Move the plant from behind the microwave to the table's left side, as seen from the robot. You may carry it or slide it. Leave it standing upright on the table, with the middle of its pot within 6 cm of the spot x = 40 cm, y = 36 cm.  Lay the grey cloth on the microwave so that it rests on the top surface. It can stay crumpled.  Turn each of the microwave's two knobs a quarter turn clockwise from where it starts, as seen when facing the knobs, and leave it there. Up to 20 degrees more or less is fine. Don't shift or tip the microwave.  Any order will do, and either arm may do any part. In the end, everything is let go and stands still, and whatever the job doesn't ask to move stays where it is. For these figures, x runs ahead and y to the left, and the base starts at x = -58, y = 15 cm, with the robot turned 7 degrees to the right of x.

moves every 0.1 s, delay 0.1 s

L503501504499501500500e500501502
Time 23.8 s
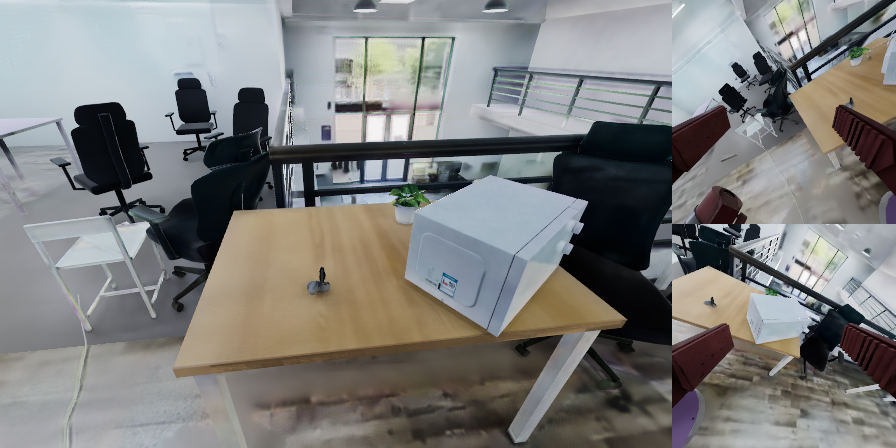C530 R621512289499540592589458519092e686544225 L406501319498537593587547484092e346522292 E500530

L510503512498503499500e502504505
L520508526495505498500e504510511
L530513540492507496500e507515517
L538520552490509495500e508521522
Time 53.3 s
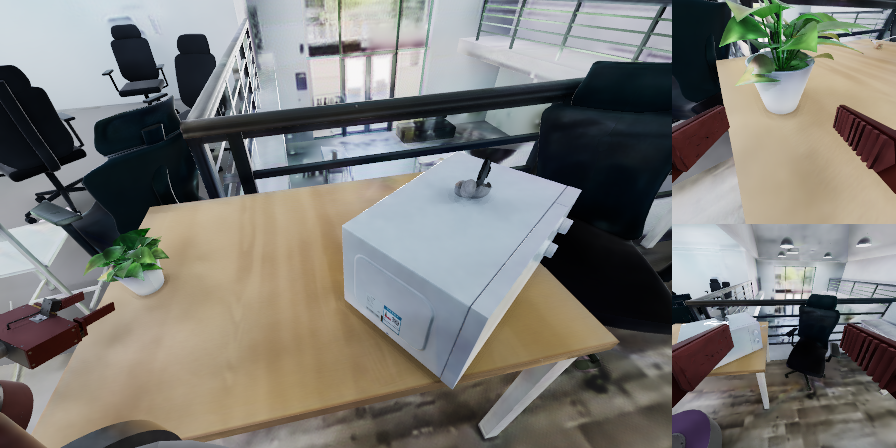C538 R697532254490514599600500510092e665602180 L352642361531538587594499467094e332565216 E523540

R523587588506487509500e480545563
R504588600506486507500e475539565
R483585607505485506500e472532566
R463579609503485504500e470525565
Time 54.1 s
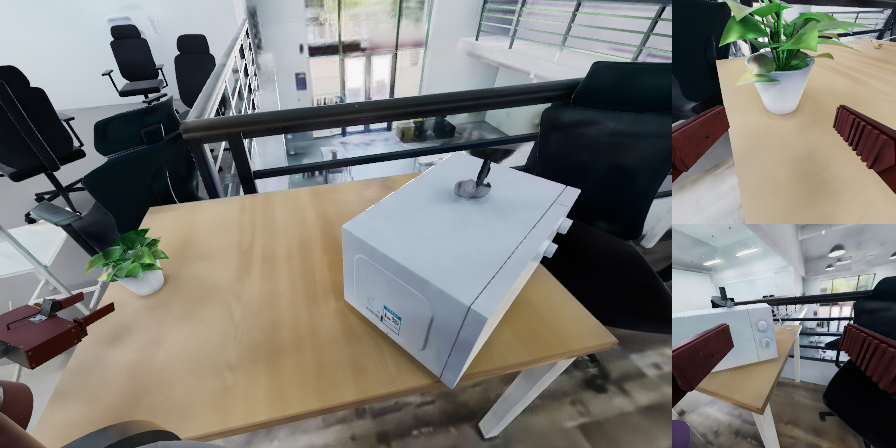C538 R682598335450499587586508550092e644628230 L351642361531538587594499467094e333565216 E523540

R423535568502487497500e472500541
R430528554502488497500e476498534
R441520540502490497500e481497527
R457513528502493498500e486498519
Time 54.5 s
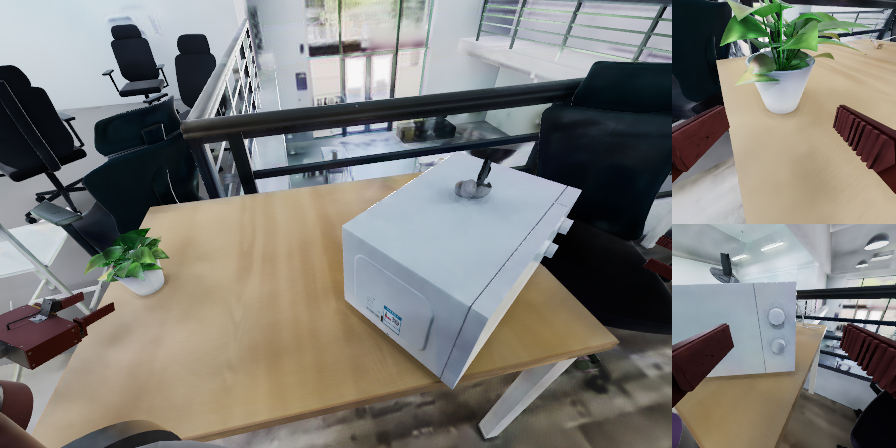C538 R652612361435499576576502565092e633628245 L351642361531538587594499467094e333565216 E523540

R475507516501496499500e491499511
R490502506e497500504
R498500501
hold
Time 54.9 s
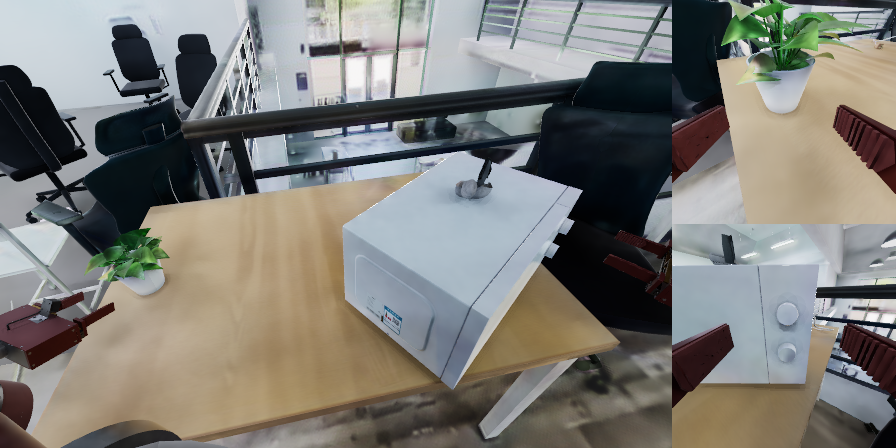C538 R643615367431499573573501569092e629627250 L351642361531538587594499467094e332565216 E523540

hold
hold
R493500507500500500492
R487500514500500500491
R478500524500500500479
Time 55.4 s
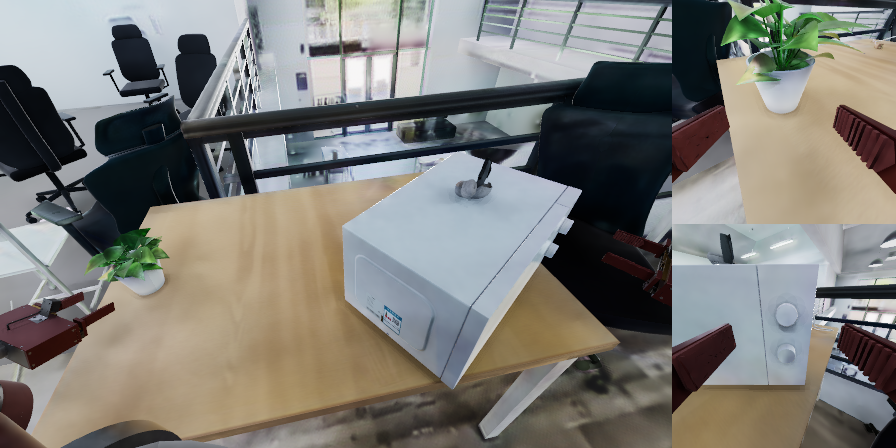C538 R641614368432499573573501568086e629627251 L351642361531538587594499467094e332565216 E523540

R472499531500500500482
R473499529500500500488
R478499524500500500493
R484500517
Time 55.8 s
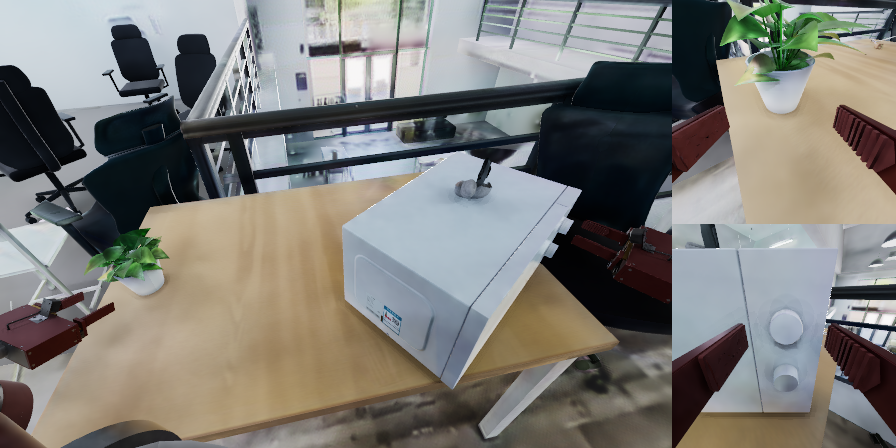C538 R631614380432499573573501568065e624626256 L351642361531538587594499467094e333565216 E523540

R487500512
R494500506500500500460
R498500502500500500460
R500500500500500500460
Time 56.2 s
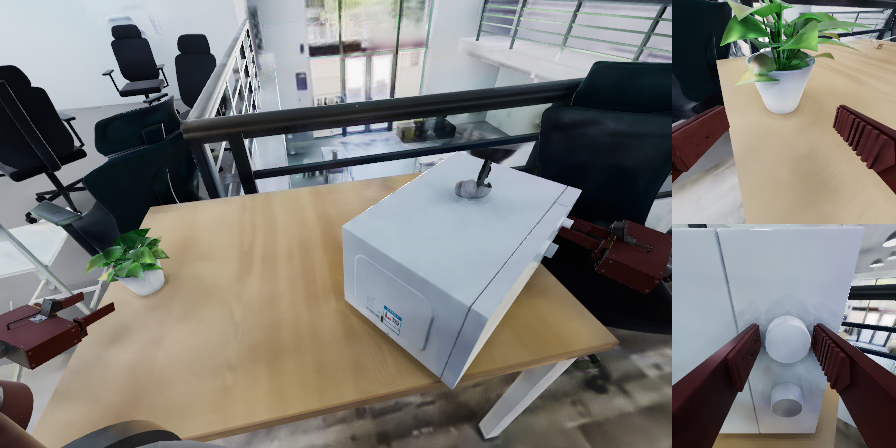C538 R627614384432499573573501568039e622625259 L351642361531538587594499467094e332565216 E523540

R500501500500500500466
R500501500500500500466
R500500500500500500466
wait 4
R500500500494500506490
R500500500488500512490
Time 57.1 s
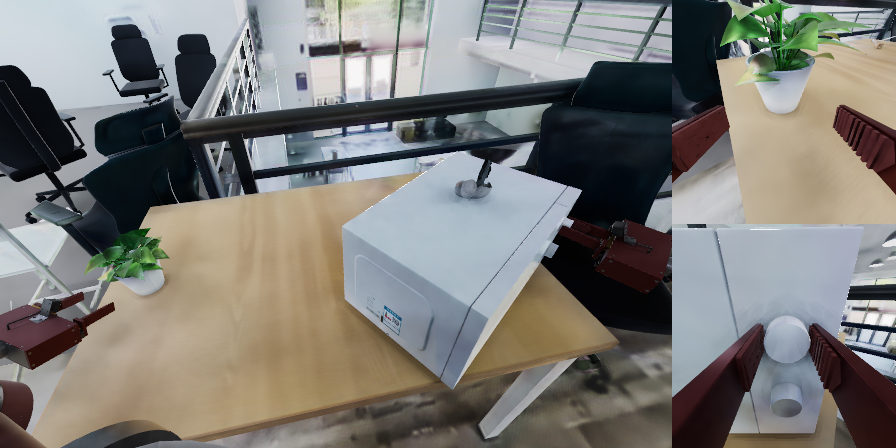C538 R627614384432499573573503568036e622625259 L351642361531538587594499467094e332565216 E523540

R500500500481500520490
R499501500475500527490
R499501500471499531490
R500500500469499533490
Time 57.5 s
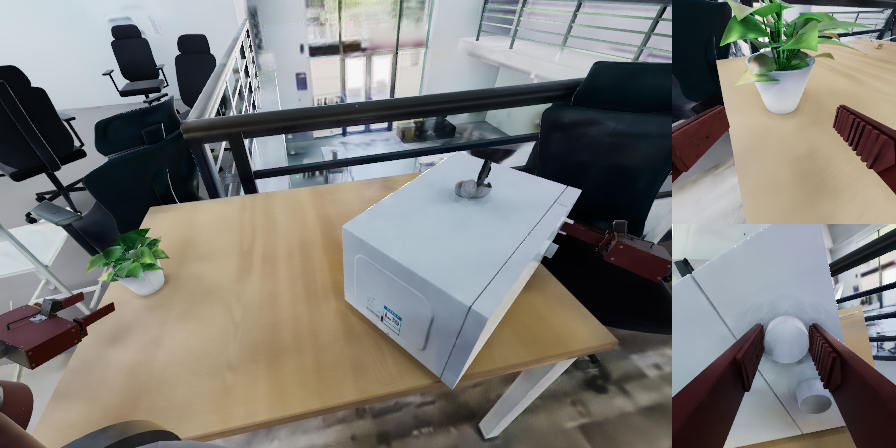C538 R627614384432499573564548560036e621625259 L351642361531538587594499467094e332565216 E523540

R500500500468500534490
R499499500468500534490
R499500500471500530490
R499500500474500527490
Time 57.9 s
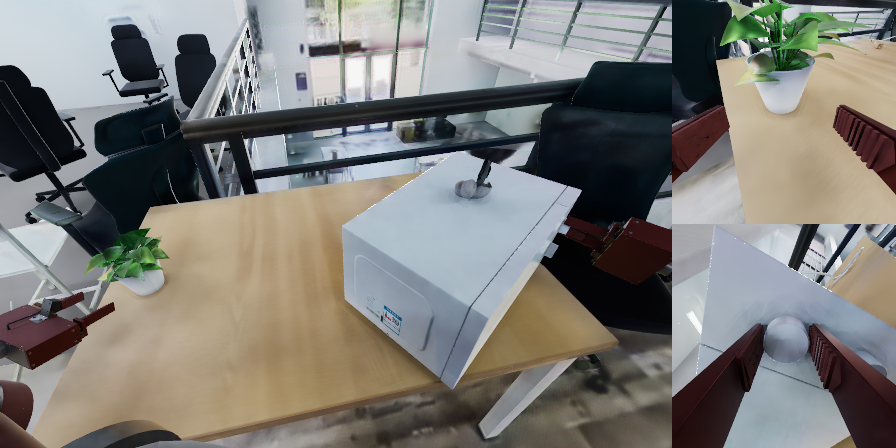C538 R627614384432500573526593525036e621624260 L351642361531538587594499467094e332565216 E523540

R499500500482500520490
R500500500488499513490
R500500500494499507490
hold
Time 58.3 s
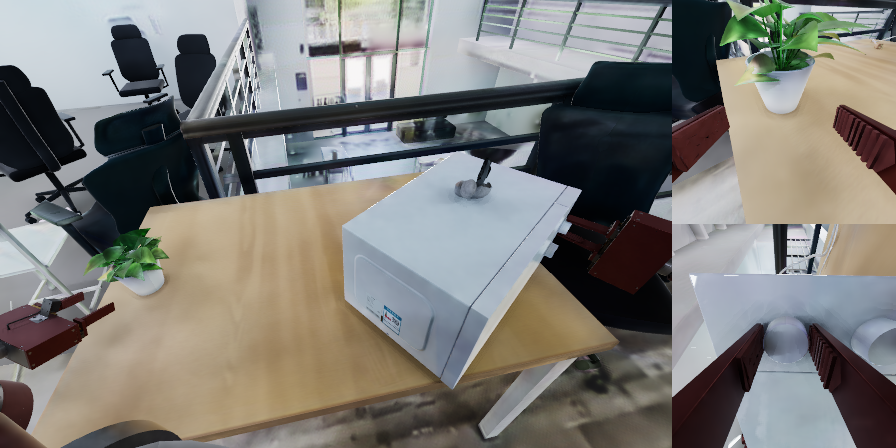C538 R627614384432500573500600501036e620624261 L351642361531538587594499467094e332565216 E523540

hold
hold
R499500500500500500527
R499500500500500500527
R500500500500500500520
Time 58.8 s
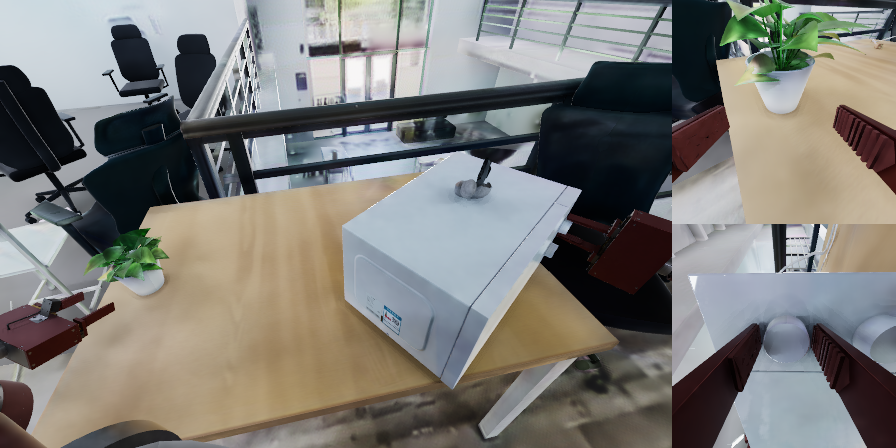C538 R627614384431499573499600500052e620624261 L351642361531538587594499467094e332565216 E523540

hold
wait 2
R508502491
R515503483
R513526487
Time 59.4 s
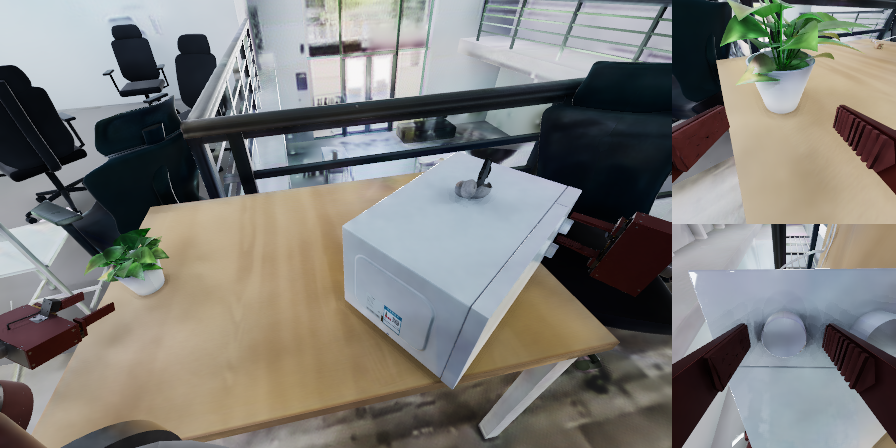C538 R628615382431499572499600500062e621624260 L351642361531538587594499467094e332565216 E523540

R506548494
R498548502
R492536507
R490518510
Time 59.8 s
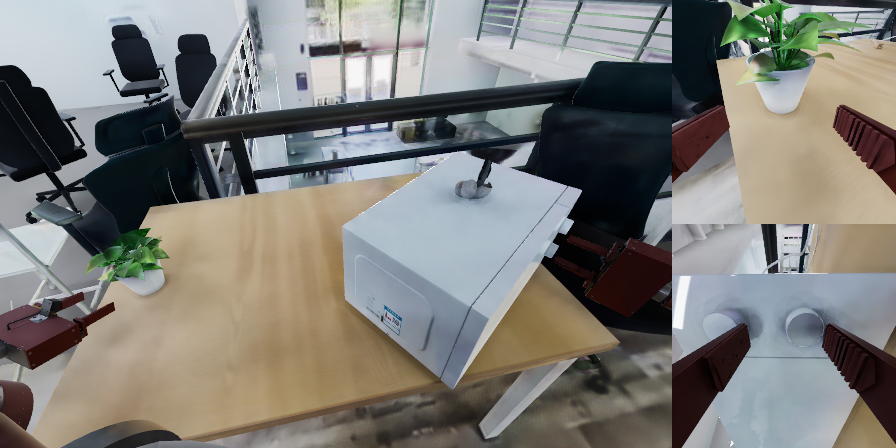C538 R630631380431499573499600500062e622626257 L351642361531538587594499467094e332565216 E523540

R489505512
R493499508500501500460
R498500502500501500460
R500501500500500500460
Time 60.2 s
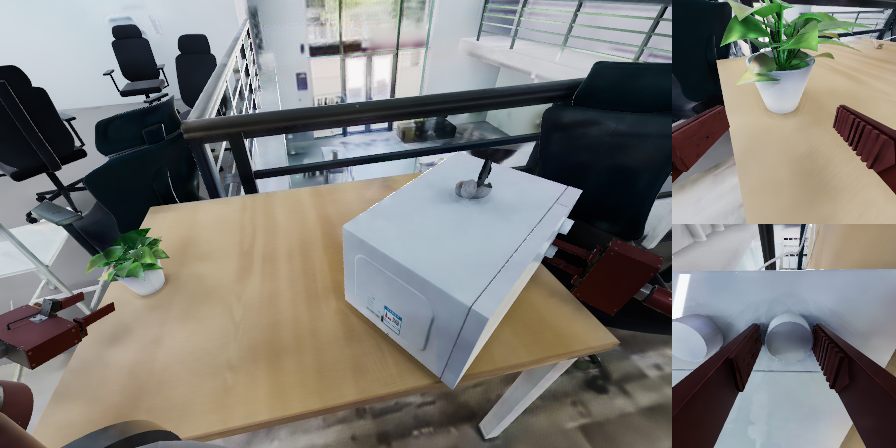C538 R627633384432499573499600500039e621625259 L351642361531538587594499467094e332565216 E523540

R500500500500500500465
R500500500500500500465
R500501500500500500465
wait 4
R500500500494500506490
R500500500488500512490
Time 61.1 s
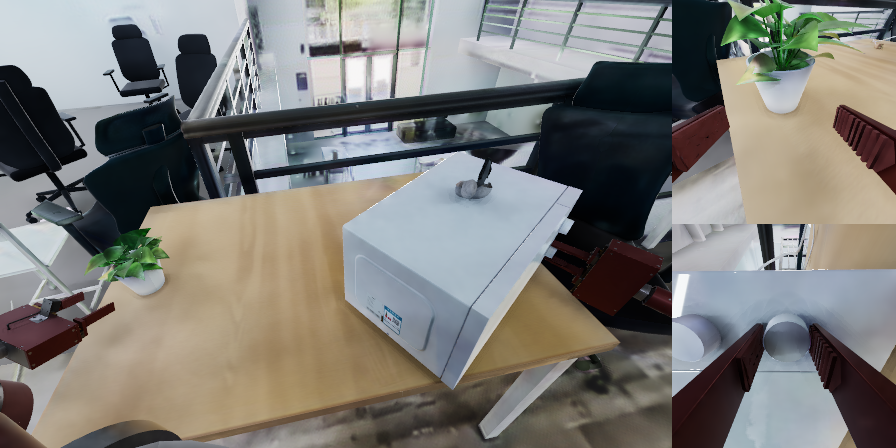C538 R627634384432500573498600498036e621625259 L351642361531538587594499467094e332565216 E523540

R500500500481500520490
R500500500475500527490
R500500500471500531490
R500500500468499533490
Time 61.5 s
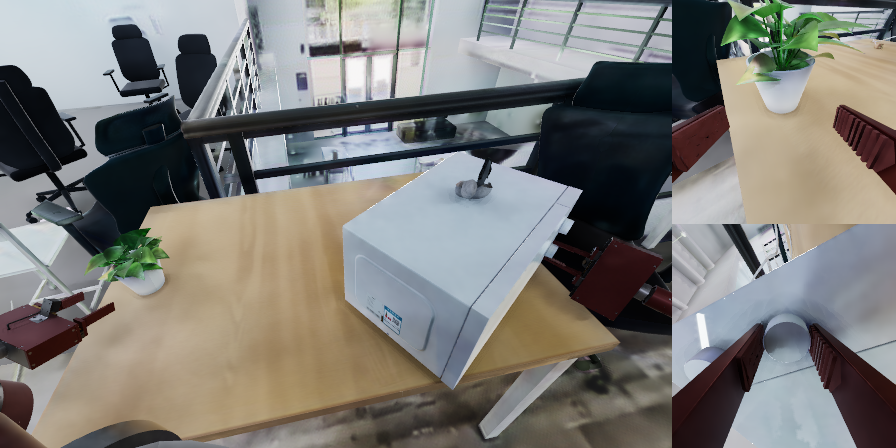C538 R627634384432500573465588468036e621625259 L351642361531538587594499467094e332565216 E523540

R500500500468499534490
R500499500468500534490
R500500500471500530490
R500500500475500527490
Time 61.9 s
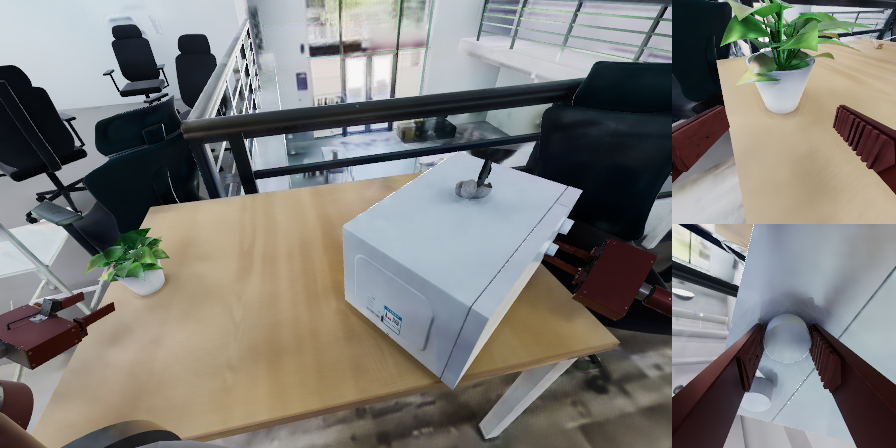C538 R627634384431500573432536436036e621624260 L351642361531538587594499467094e332565216 E523540

R500500500481500520490
R500500500488500513490
R500500500494500506490
hold
